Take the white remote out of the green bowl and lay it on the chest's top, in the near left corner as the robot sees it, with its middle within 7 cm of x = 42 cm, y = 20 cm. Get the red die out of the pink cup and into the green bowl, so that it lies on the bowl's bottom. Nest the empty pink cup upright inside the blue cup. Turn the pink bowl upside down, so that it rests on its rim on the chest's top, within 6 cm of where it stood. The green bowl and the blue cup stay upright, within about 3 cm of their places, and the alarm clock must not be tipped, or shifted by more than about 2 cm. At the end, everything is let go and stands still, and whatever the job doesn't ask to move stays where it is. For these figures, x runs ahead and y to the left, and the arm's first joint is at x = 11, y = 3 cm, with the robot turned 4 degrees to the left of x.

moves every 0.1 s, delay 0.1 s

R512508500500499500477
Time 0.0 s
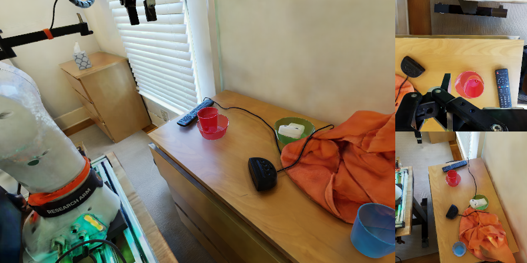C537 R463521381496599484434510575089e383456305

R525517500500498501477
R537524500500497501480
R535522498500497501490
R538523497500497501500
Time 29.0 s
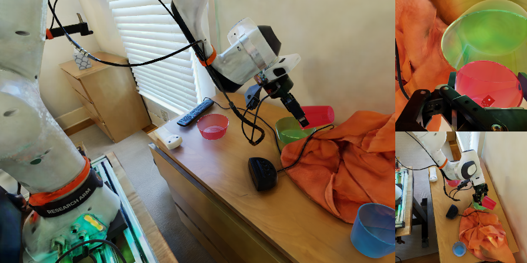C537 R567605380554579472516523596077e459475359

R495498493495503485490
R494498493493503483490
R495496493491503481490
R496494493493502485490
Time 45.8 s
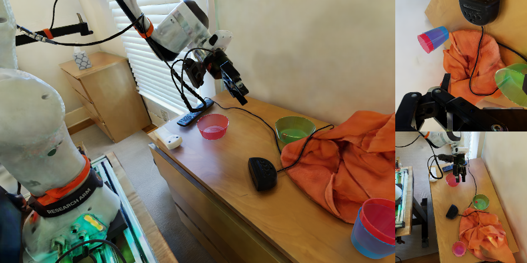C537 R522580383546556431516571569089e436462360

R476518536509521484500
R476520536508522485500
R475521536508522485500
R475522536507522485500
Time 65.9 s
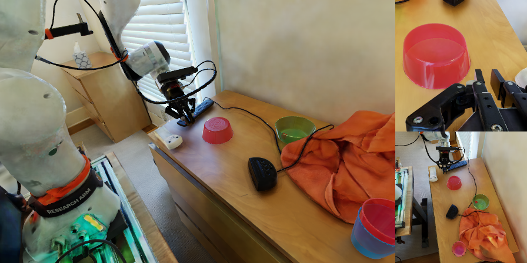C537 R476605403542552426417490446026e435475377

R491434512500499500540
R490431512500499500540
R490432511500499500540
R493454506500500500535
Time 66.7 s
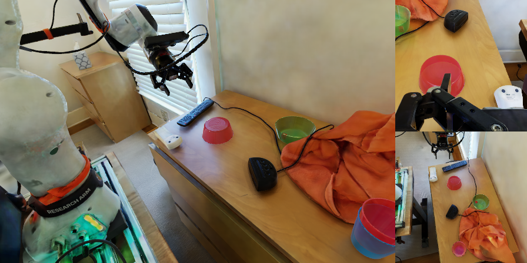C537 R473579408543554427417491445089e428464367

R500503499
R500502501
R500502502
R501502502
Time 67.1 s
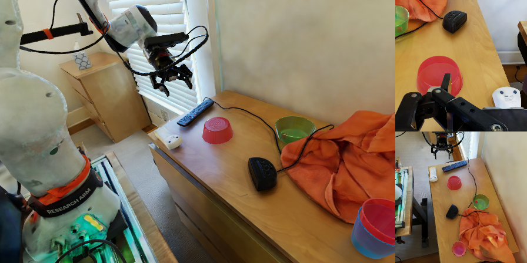C537 R472579407543553427417490445089e429464367

R501502503
R502501503
R502500504
R501499503
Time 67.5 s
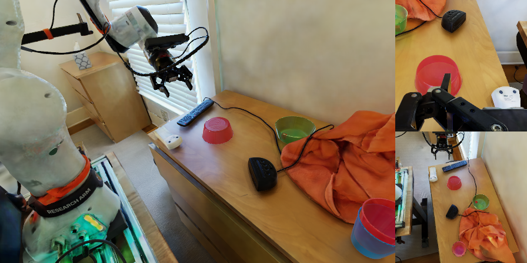C537 R472579407542553426417489445089e429465368

R501499502
hold
hold
hold
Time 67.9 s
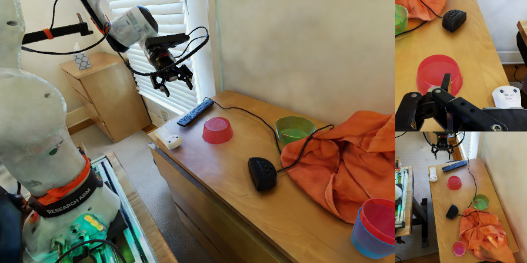C537 R472579407542553426417490445089e429465368

hold
hold
hold
hold
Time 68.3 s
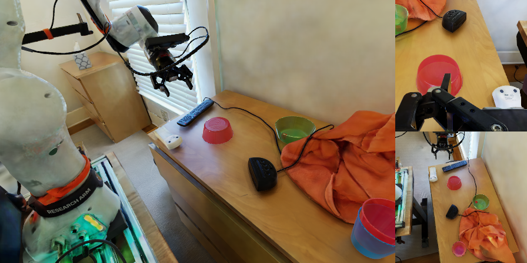C537 R472579407542553426417490445089e429465368

hold
hold
hold
hold
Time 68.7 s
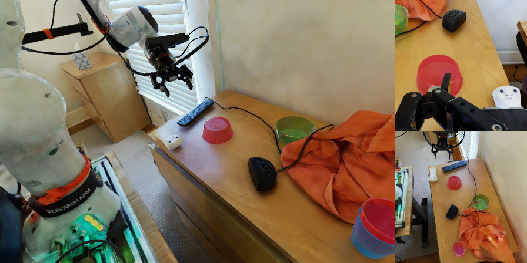C537 R472579407542553426417490445089e429465368

hold
hold
hold
hold
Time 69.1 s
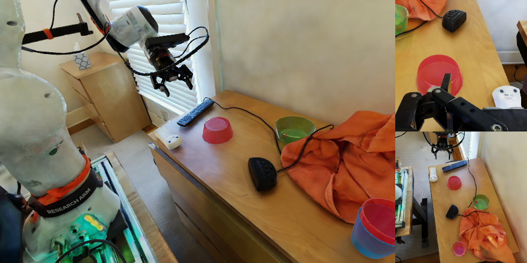C537 R472579407542553426417490445089e429465368

done
